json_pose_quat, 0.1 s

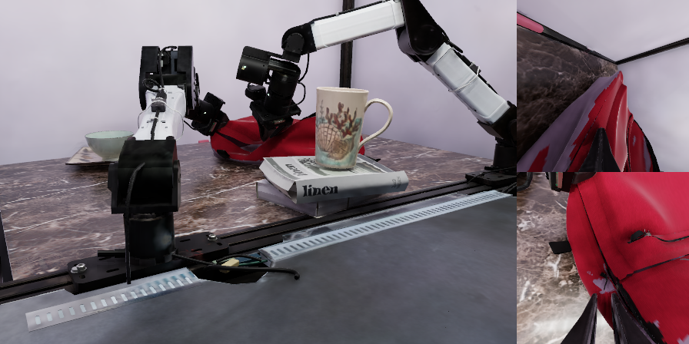R 361 -5 82, 58 -11 -81, 0 -99 14, 20. L 581 -12 85, 33 -87 -35, -21 -43 88, 0. Camera -552 563 269, 83 -49 -25, -51 -86 -1
{"right": {"position": [0.361, -0.005, 0.082], "rotation": [0.066, 0.950, 0.022, 0.304], "gripper": 0.020}, "left": {"position": [0.581, -0.012, 0.085], "rotation": [0.532, 0.822, 0.001, 0.202], "gripper": 0.000}}

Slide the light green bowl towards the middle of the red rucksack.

{"right": {"position": [0.362, -0.004, 0.088], "rotation": [0.060, 0.948, 0.018, 0.312], "gripper": 0.021}, "left": {"position": [0.581, -0.012, 0.080], "rotation": [0.528, 0.825, 0.004, 0.201]}}
